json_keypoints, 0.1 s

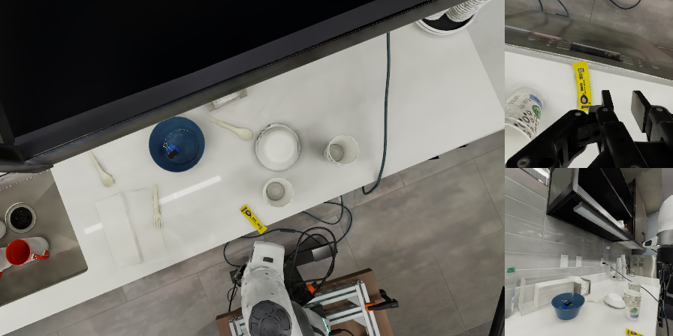R 347 74 184, 9 3 -100, -32 95 0, 25. Camera 547 25 1013, 4 -1 -100, -28 -96 0
{"arm": {"points": [336.6, 70.2, 303.8, 354.3, 52.8, 184.3, 339.8, 95.3, 184.4]}}

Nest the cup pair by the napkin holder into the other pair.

{"arm": {"points": [363.8, 38.6, 305.0, 382.5, 18.6, 186.0, 366.0, 60.8, 184.9]}}
